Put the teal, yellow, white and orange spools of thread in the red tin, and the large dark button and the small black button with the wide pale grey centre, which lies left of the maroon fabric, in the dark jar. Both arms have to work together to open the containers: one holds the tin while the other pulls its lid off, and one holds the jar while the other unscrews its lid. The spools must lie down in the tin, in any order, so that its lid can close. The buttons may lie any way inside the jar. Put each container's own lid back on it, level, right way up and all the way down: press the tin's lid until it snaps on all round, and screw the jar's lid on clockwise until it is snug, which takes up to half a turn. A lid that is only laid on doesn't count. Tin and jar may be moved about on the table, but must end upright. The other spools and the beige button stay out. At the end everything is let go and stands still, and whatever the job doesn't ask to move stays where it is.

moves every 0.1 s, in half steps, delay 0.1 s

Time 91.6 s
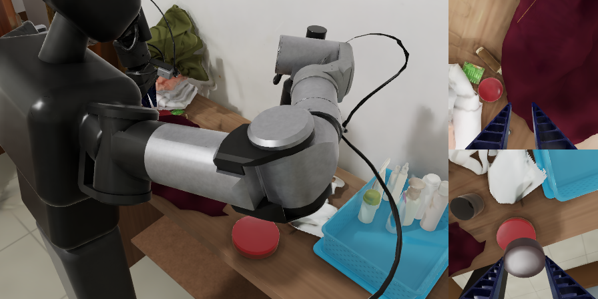C539 R534654407500600500544500410053e520585348 L444683520527596492469501405029e367634519

L427542560493488491500e422530447
L421538557497488494500e430520448
L426530548498488496500e443512455
L452518529500492498500e465506472
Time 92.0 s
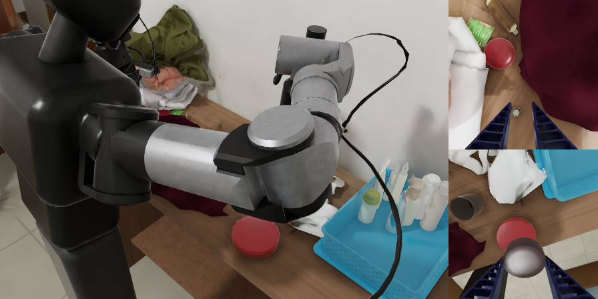C539 R534654407500600500544500410053e520585348 L429690531532594491476500403029e354639510

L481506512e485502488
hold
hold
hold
